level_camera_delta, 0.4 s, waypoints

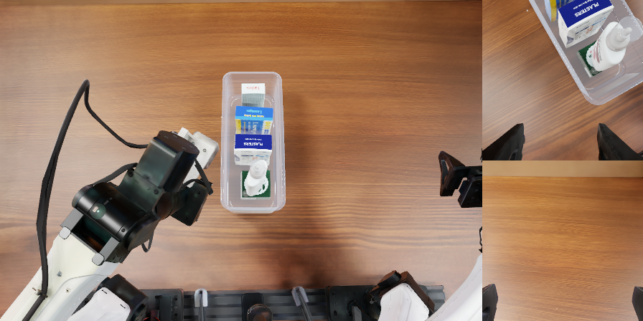R 405 682 224, -5 51 86, 100 1 5, 94. L -86 679 176, 24 88 42, 87 0 -49, 49. Camera 911, 0 95 30, 100 0 0

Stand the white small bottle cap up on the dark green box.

done
